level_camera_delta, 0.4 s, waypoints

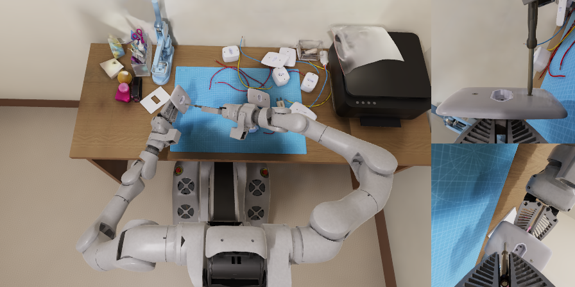R -23 1109 550, -79 49 37, -60 -73 -32, 11. L -151 1143 616, 34 -2 94, 44 89 -14, 12. Camera 1252, 2 94 34, 100 -2 0

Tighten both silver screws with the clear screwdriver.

R498499500472517513489 L500500500500500500488
